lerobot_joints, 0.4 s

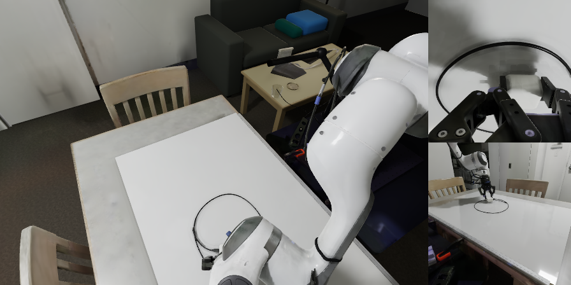R joints 25 51 -11 -84 -10 115 141, 618 112 31, -22 -38 -90, 87 -49 0, 46. Camera 759 296 788, -32 -60 -74, -88 47 0
{"j1.pos": 25.3, "j2.pos": 51.2, "j3.pos": -10.9, "j4.pos": -84.2, "j5.pos": -10.5, "j6.pos": 114.7, "j7.pos": 140.9, "grip.pos": 52}

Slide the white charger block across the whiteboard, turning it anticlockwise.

{"j1.pos": 27.9, "j2.pos": 37.9, "j3.pos": -12.3, "j4.pos": -110.1, "j5.pos": -25.0, "j6.pos": 134.2, "j7.pos": 129.0, "grip.pos": 7}
